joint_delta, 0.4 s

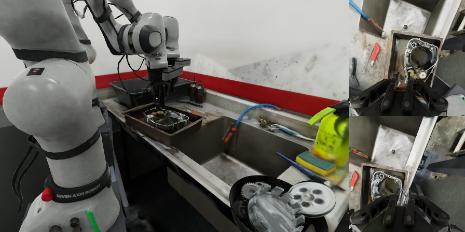R joints -7 -10 57 -147 10 144 96, 303 56 205, 7 0 -100, -80 -59 -6, 31. L joints -22 -10 17 -150 2 139 48, 420 244 209, -2 -4 -100, -82 -57 4, 28. Camera 65 -701 503, 34 85 -40, 93 -37 0

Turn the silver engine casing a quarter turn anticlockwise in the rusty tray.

R466650550546281542821499 L478601500538449533551501
